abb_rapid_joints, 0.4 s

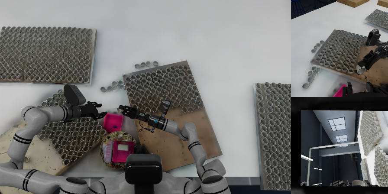R joints 24 124 -102 -57 -51 -57 -203, 376 109 230, 33 94 12, -8 15 -99, 35. L joints -20 -56 86 102 73 74 -157, 357 195 283, 33 -56 -76, -83 -55 4, 40. Camera -16 -12 1341, 38 1 -93, -1 -100 -1
T_ROB_R: MoveAbsJ [23.8,124.1,-101.6,-57.1,-50.9,-56.7,-202.9], vmax, fine, tool0;
T_ROB_R: g_MoveTo 34.8;
T_ROB_L: MoveAbsJ [-20.1,-56.0,85.9,102.3,73.3,74.2,-156.5], vmax, fine, tool0;
T_ROB_L: g_MoveTo 39.9;

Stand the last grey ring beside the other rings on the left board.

T_ROB_R: MoveAbsJ [22.9,128.3,-103.8,-53.4,-37.9,-53.5,-198.6], vmax, fine, tool0;
T_ROB_R: g_MoveTo 27.8;
T_ROB_L: MoveAbsJ [-23.4,-59.2,86.4,104.5,75.9,71.1,-161.5], vmax, fine, tool0;
T_ROB_L: g_MoveTo 40.7;
